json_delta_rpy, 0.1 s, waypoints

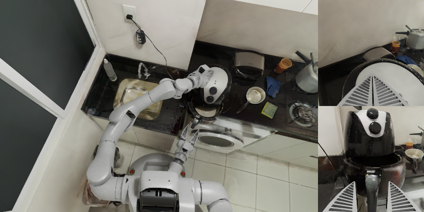R 369 -214 111, 89 -41 -20, -42 -91 -3, 61. L 664 -301 333, 61 -65 -45, -73 -68 0, 0. Camera 16 9 1289, 40 0 -92, 4 -100 1

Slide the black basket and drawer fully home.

{"right": {"position": {"x": 1.4, "y": 2.8, "z": -19.1}, "rotation": {"roll": -1.2, "pitch": -0.7, "yaw": -1.8}}, "left": {"position": {"x": -0.6, "y": 1.0, "z": -4.2}, "rotation": {"roll": 0.4, "pitch": 0.4, "yaw": 0.0}}}
